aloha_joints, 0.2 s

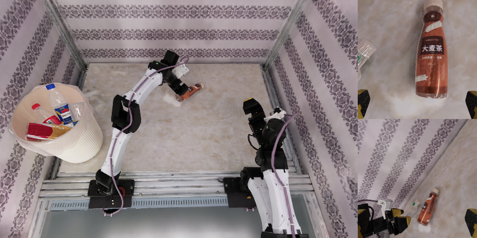R joints -1 25 29 -14 -5 60, 258 -297 263, 98 6 -18, -12 -50 -85, 93. L joints -29 137 132 -54 10 21, 498 -4 125, 36 -39 -85, -79 -62 -5, 92. Camera -181 25 950, 49 -3 -87, -3 -100 2
[-0.512, 2.393, 2.301, -0.937, 0.182, 0.368, 0.99, -0.026, 0.432, 0.509, -0.250, -0.095, 1.040, 1.00]

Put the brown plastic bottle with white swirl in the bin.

[-0.523, 2.456, 2.361, -1.014, 0.213, 0.377, 1.00, -0.026, 0.432, 0.509, -0.250, -0.095, 1.040, 1.00]
